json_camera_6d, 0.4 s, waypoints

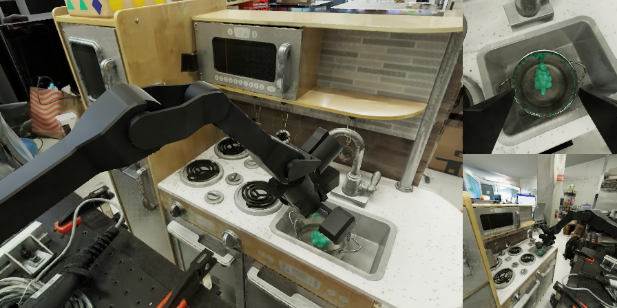R 191 143 633, 47 55 69, 56 43 -71, 86. Camera 588, -5 -84 -55
{"arm": {"position": [0.191, 0.143, 0.633], "rotation": [0.688, -0.718, 0.107, 0.557, 0.427, -0.712], "gripper": 0.086}}

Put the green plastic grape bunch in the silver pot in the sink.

{"done": true}
